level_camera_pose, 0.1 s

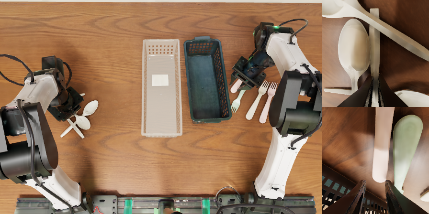R 271 858 373, -28 95 -16, 78 13 -61, 29. L -288 874 278, -2 100 -1, 68 2 73, 8. Camera 888, 1 95 32, 100 -1 0
R568715343472595484578513439029 L428719319498600499568502573008

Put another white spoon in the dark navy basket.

R568719343472594482578511439028 L429719318500600498569502572000
